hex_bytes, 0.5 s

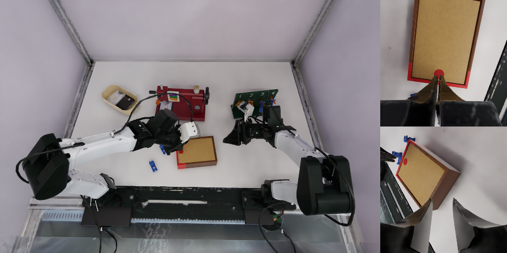R 147 777 372, -81 49 31, 58 59 57, 27. L -47 774 332, 62 77 16, 24 0 -97, 0. Camera 874, -1 88 48, 100 1 0

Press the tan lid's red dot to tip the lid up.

7667368798F477BBC0A9B7FA8057FE800800800FFF
